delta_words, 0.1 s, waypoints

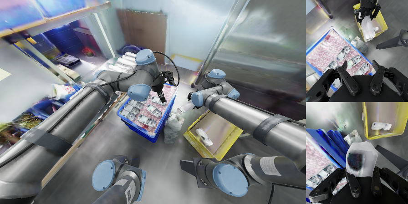R 299 639 358, -18 98 -11, 49 -1 -87, 58. L 46 482 343, 28 96 8, 28 0 -96, 84. Camera 1364, -3 85 53, 100 3 0

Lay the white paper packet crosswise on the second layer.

R left 75 up 60 away 25 cw 20 close 39 L right 86 down 15 away 25 cw 7 open 1
